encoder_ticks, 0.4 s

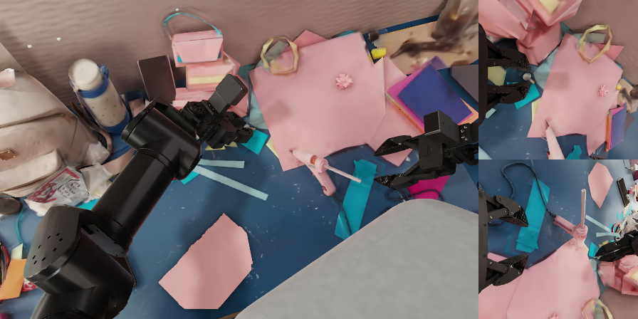R joints 15 -30 -17 -101 17 12 79, 342 -340 45, 27 55 -79, 90 -44 0, 57. L joints -55 9 -71 -51 27 29 -32, 545 -87 15, 20 -61 -77, -95 -32 0, 22. Camera 151 58 873, 34 -11 -93, -31 -95 0
2217,1711,1851,895,2239,2186,2949,57,1428,2147,1240,1464,2358,2381,1688,22

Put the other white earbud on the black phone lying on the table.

2217,1711,1851,895,2239,2186,2949,58,1413,2155,1204,1463,2396,2368,1705,11
